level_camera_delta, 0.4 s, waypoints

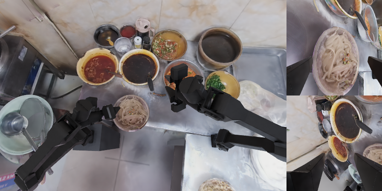R 102 600 240, -49 60 64, 11 77 -63, 46. L -143 748 159, 62 65 44, 73 -69 -1, 86. Camera 883, 1 96 29, 100 -1 0

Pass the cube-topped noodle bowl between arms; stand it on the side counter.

R500500500500500500501 L500505496497501498500
